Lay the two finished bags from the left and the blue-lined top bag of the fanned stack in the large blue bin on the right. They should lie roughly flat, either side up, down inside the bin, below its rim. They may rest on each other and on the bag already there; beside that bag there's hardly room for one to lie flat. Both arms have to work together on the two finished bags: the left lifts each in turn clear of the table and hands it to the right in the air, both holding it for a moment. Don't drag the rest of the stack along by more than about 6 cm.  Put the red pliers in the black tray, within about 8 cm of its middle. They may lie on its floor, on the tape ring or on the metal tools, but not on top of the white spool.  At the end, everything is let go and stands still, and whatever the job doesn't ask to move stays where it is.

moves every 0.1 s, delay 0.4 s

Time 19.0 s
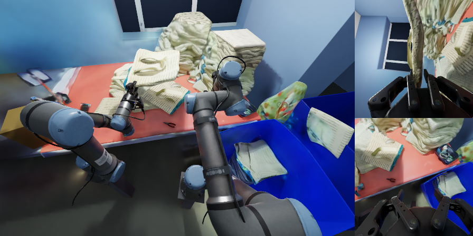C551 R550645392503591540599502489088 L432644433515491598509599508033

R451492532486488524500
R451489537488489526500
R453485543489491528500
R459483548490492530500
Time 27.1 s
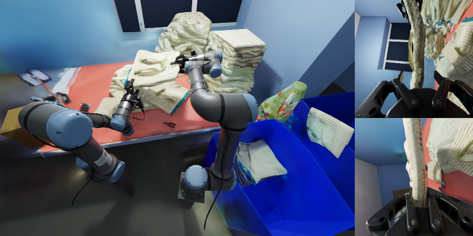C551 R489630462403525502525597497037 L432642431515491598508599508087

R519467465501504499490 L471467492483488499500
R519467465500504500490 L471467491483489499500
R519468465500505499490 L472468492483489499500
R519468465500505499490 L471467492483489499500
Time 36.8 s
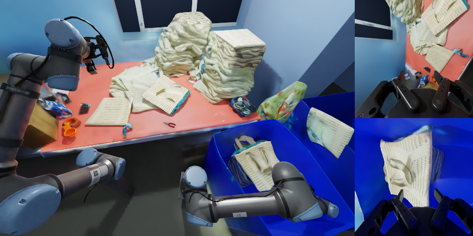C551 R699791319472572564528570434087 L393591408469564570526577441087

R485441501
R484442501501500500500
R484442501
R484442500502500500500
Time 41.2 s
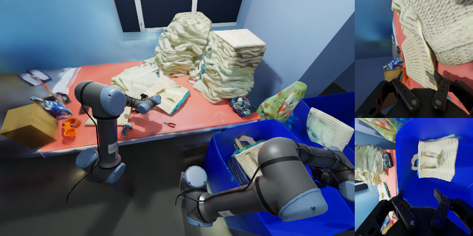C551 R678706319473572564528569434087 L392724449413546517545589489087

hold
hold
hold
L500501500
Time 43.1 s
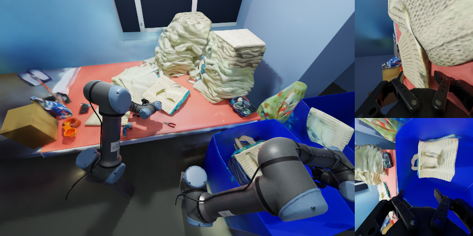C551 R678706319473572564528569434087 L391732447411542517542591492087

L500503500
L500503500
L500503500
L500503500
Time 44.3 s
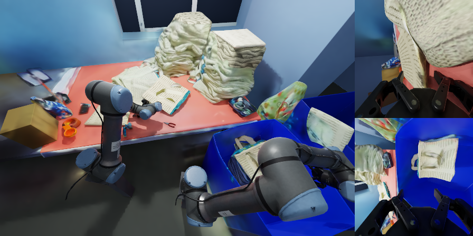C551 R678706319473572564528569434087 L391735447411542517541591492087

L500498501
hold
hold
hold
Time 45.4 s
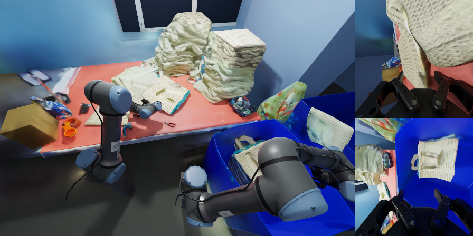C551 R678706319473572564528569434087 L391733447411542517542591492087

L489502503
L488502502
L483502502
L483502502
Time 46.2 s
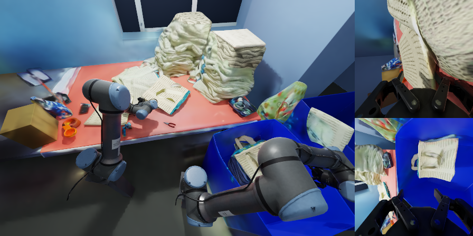C551 R678706319473572564528569434087 L382733451411542517542591493087

L499473501504501518500
L494481501503500515500
L489488503502500511500
L490496502501500505500
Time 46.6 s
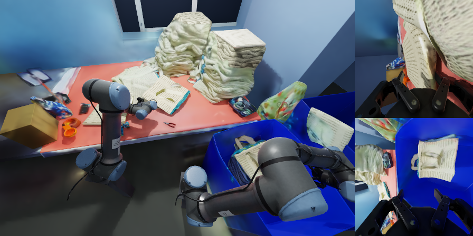C551 R678706319473572564528569434087 L379729451407534517533594494087

L489499502
L488500502
L488500502
L494500501500500500460
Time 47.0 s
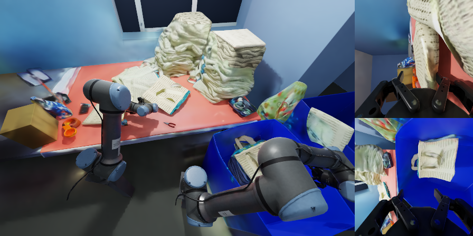C551 R678706319473572564528569434087 L377722452403517519516599497087

L499501500500500500460
L500501499500500500460
L500502499500500500460
L500501499500500500460
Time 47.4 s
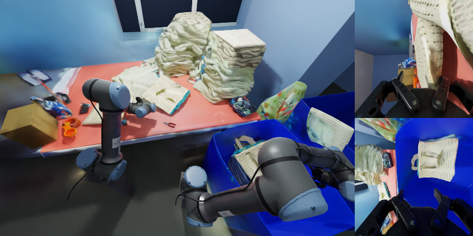C551 R678706319473572564528569434087 L373721452403516519516599497087

L500501500500500500460
L500501500500500500466
L500500500500500500480
L500500500500500500485
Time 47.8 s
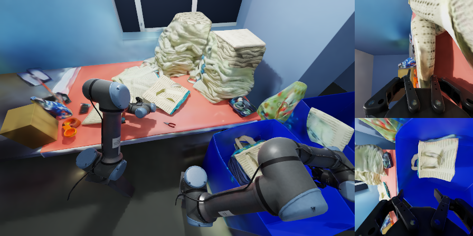C551 R678706319473572564528569434087 L373721452403516519516599498040

L500500500499500500485
L500500500500500500485
hold
hold
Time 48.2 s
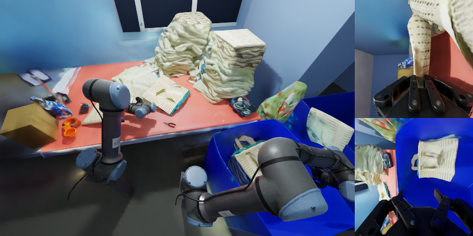C551 R678706319473572564528569434087 L373721452403516519516599498015

hold
hold
L500482500
L500464500
L500444500
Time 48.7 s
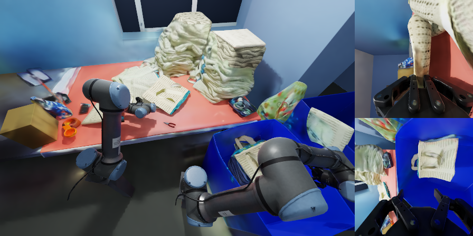C551 R678706319473572564528569434087 L373721452403516519516599498015

L500439500
L500459500
L500482501
hold
hold
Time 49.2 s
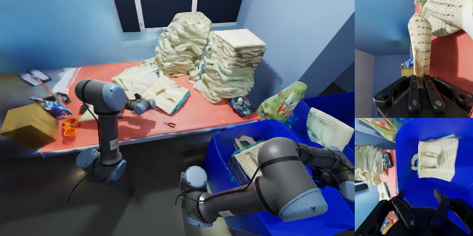C551 R678706319473572564528569434087 L373708452403516519516599497015

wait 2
L505494498500501500490
L510489496500502500490
L522475492499505499490
L529466489499507498490
L537458485499509497490
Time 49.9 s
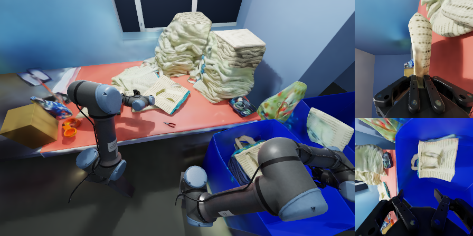C551 R678706319473572564528569434087 L373701452403516519516599497015

L538457484499510497490
L539457484499512497490
L538457485498514497490
L537460485498517496490
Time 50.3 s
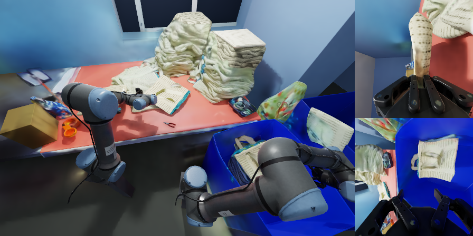C551 R678706319473572564528569434087 L381692449405518525517598495015

L537461485497519496490
L536463485498520496490
L536463486498520496490
L532467488501520498490
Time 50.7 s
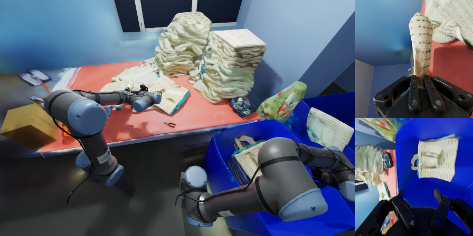C551 R678706319473572564528569434087 L395676444411522539520598491015

L529470489504520499490
L524475490507520501490
L523478491508519501490
L522480492509519502490
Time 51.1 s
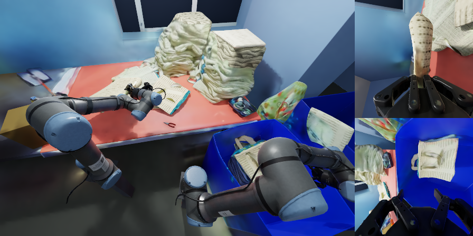C551 R678706319473572564528569434087 L409663439425527560521596483015

L523480492510519501490
L522479492510519501490
L523479492510518501490
L523479492510518502490
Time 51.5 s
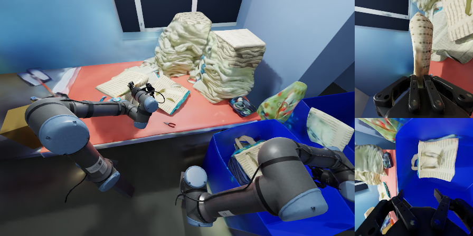C551 R678706319473572564528569434087 L418653436442520579517598487015

L523479491510519502490
L522479491509519502490
L522477491510519501490
L522477491510519501490
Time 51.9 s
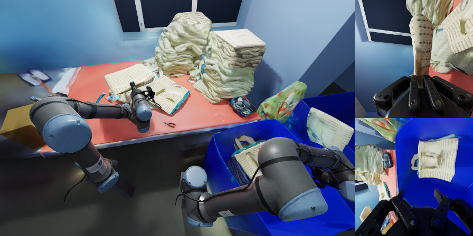C551 R678706319473572564528569434087 L426645433462508592514599497015

L522477491510519501490
L520478491509518501490
L519479492509517501490
L514485493507512501490
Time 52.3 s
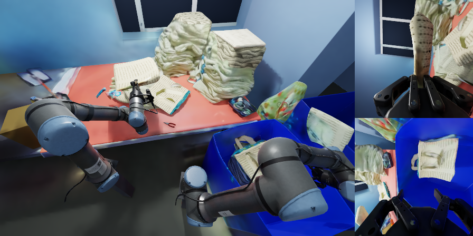C551 R678706319473572564528569434087 L435637430485496599512599506015

L510489495505508501490
L505495497503504500490
L502497499
L500500499
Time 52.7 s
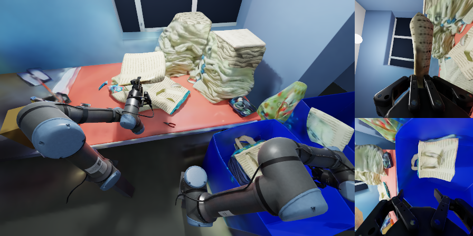C551 R678706319473572564528569434087 L442630428508484598513598514014

hold
hold
hold
hold
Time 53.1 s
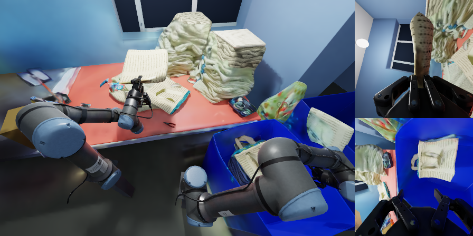C551 R678706319473572564528569434087 L444628427513481597513598518014

R499499505
R499494521501498500500
R497487545503496500500
R494477571504494500500
R488470592505492499500
R478464611505490500500
R464459625506488501500
R448453636507486502500
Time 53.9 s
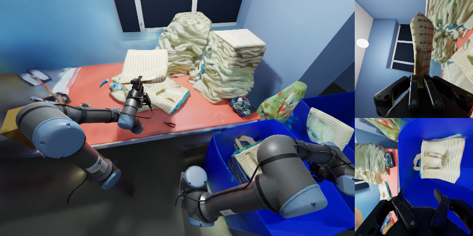C551 R677704329470570564530571436087 L444628427513481597513598517014

R462467588505490501500
R450464590506489502500
R430456603507487503500
R437461591506489502500
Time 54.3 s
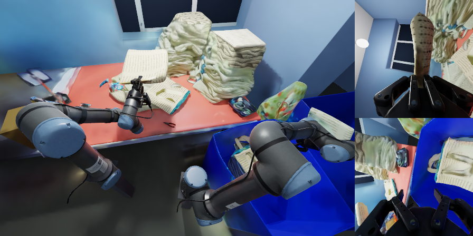C551 R667691369461566565537575446087 L444628427513481597513598517014

R425460584505488503500
R402454590506485506500
R412459578505486505500
R407457566505486506500
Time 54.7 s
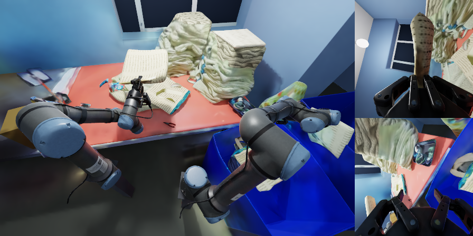C551 R645677406449559563542581458087 L444628427513481597513598517014

R386451565505484507500
R398457556504486506500
R397458541504486506500
R381454534503484508500
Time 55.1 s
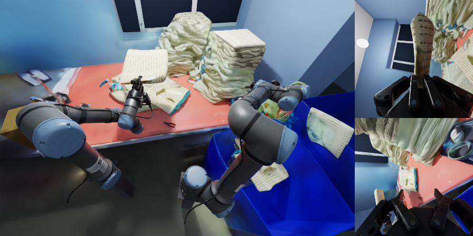C551 R615663434436552557543585470087 L444628427513481597513598517014

R394459529503485507500
R401462516502486507500
R393460508502484507500
R406464506501486506500
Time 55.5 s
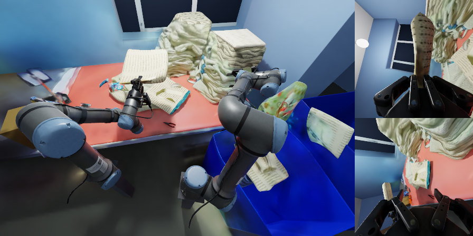C551 R577647453423543546540590482087 L444628427513481597513598517014

R416468497500488505500
R416466491500487506500
R394459485501484508500
R418468482500486506500
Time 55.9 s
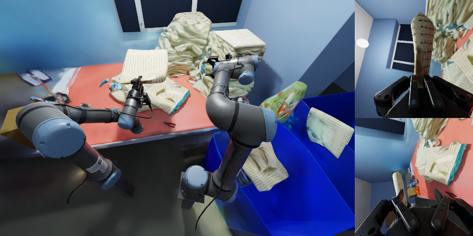C551 R536632460411534530533594492087 L444628426513481597513598517014

R439475484500490504500
R463484489500494503500
R484491495
R496498498
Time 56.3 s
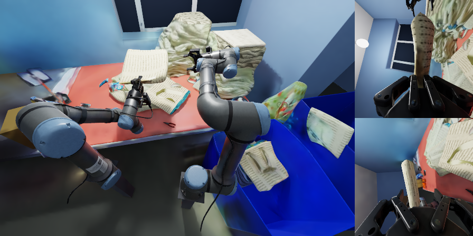C551 R504621456405527515527596497087 L444628426513481597513598517014

hold
hold
hold
hold
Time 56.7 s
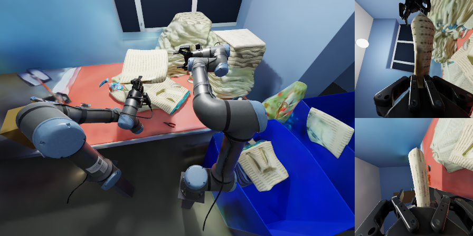C551 R492616453403523508523597499087 L444628426513481597513598517014

hold
R494502499
R489504499500500501500
R485507500501500502500
R485507500
R485508501501500502500
R485508501
R491506502
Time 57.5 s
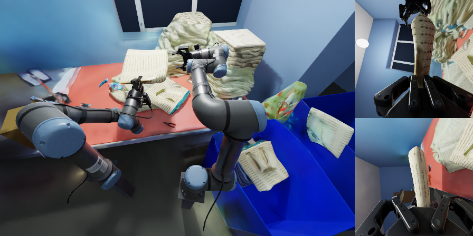C551 R489616453403523508523597499087 L444628426513481597513598518014

R491505502
R491504502
R488504502
R489504502
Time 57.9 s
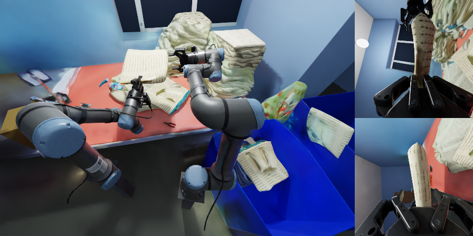C551 R484618452402520508521598501087 L444628426513481597513598518014

R490504502
R491504501
R492504501
R493504502
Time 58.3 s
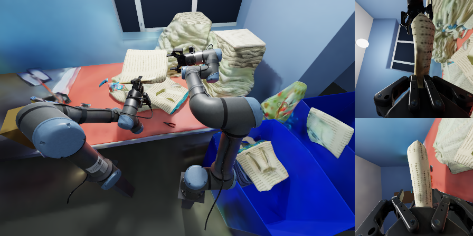C551 R481619453402520508521598501087 L444628426513481597513598517014

R494504502
R495504502
R495503501
R495503502
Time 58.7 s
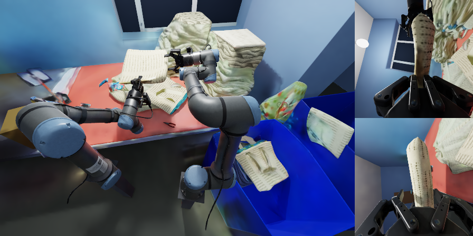C551 R477620453402520508521598501087 L444628426513481597513598517014

R495503501
R496503501
R496502501
R497502502
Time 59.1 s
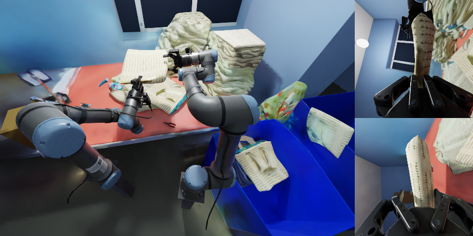C551 R475620453402520508521598501087 L444628426513481597513598517014

R497502502
R498502501
R497502501
R497502501
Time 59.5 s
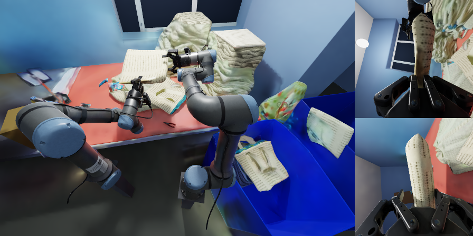C551 R474621453402520508521598501087 L444628426513481597513598517014

R497502502
R498502501
R499500501500500501460
R499497501500500501460
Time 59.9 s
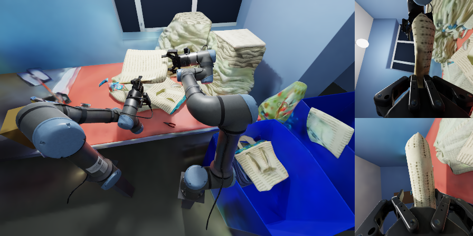C551 R473621453402520508521598501087 L444628426513481597513598517014

R500498501500500500460
R500499501500500500460
R500500501500500500460
R500499501500500500460
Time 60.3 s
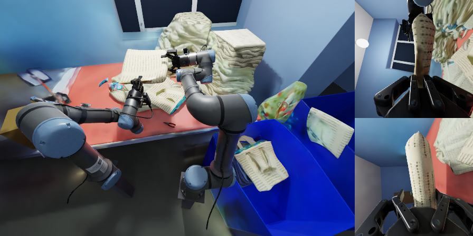C551 R472621453402520508520598501077 L444628426513481597513598517014

R500501501499500500469
R500501501500500500469
R500501501500500500469
hold
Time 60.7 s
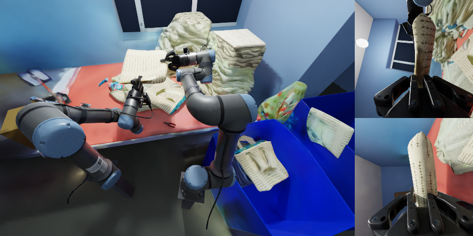C551 R472620453402520508520598501031 L444628427513481597513598517014

hold
L500499500500500500540
L500499500500500500540
L500499500500500500540
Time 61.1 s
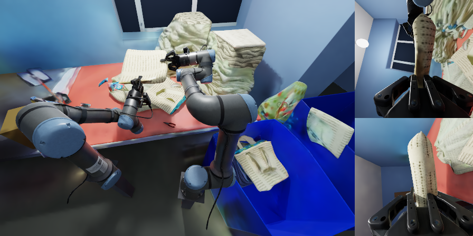C551 R472620453402520508520598501031 L444628426513481597513598517014

L500501500499500500540
L500501500499500500540
L500500500500500500537
L500500500500500500524
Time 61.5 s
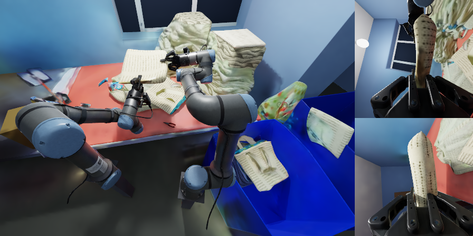C551 R472620454402520508520598501031 L444628426513481597513598518031

L500501500500500500511
hold
hold
hold
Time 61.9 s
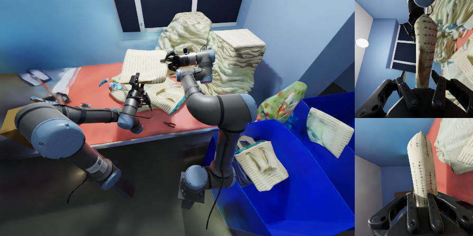C551 R472621454402520508520598501030 L444628426513481597514598517081

hold
hold
hold
hold
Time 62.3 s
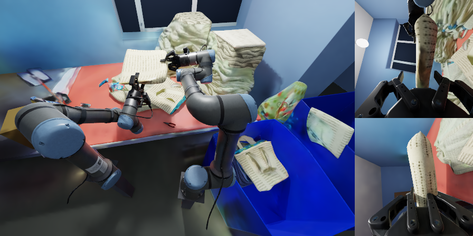C551 R472621454402520508520598501030 L444628426513481597514598517087

R511488497 L498488487
R522476495 L496476474
R533463491 L494464460
R534460490 L494462457
R532463484500501499490 L483464471494496500500
R529466480500502499490 L473467487487493500500
R527469476500503499490 L465470498483490500500
R527468476501503499490 L466470497483491500500
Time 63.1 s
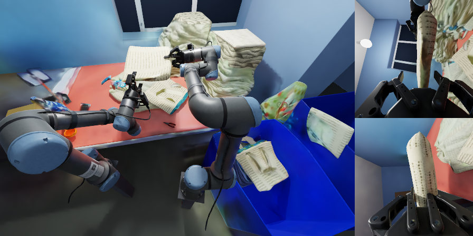C551 R480612452402520508520598500030 L443619417513481597514598517087

R526468475500503498490 L466470498483490500500
R526468475500503498490 L465470497483490499500
R526469476500503498490 L465470498483490499500
R527469476 L465470497483491499500
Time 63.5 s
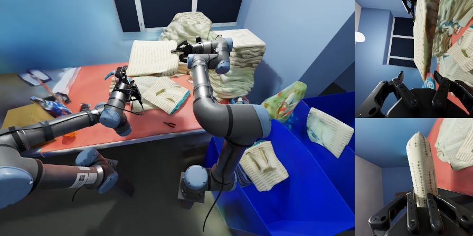C551 R491601445403521510521598499030 L434608411505497600512599502087

R527469476500502499490 L466470497483491500500
R527469475500503499490 L466470497483491500500
R526469476500503499490 L466470497483490500500
R526469476500503498490 L466470497483490499500
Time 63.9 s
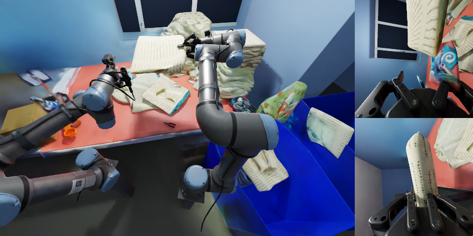C551 R500589437404524513523597497029 L421598411493520598514597481087

R526469476500503498490 L466471497483490499500
R526471477499503498490 L467472498483491499500
R527471477500503499490 L467471497483491500500
R527471477500502499490 L467472497483491500500
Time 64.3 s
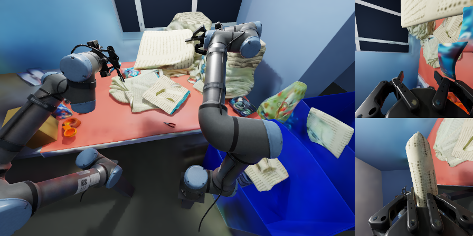C551 R510578428405525516525597496029 L409587410481541589517591462087

R517482485 L479482498489494500500
R507493494 L491492499495497500500
hold
hold
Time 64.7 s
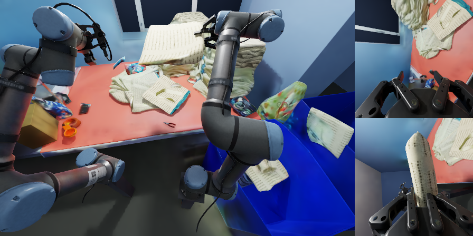C551 R520567420406527519526596494029 L397577408472559575524580446087

hold
hold
R504502501500501499490
R517510503500503499490
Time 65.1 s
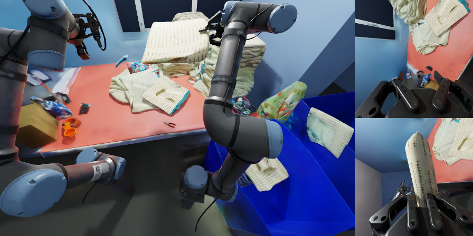C551 R523564417406528520527596494028 L393574408469565570526576441087

R538522506500507499490
R559535507500510498490
R578547506499513497490
R593557498499516497490
R606566487499518497490
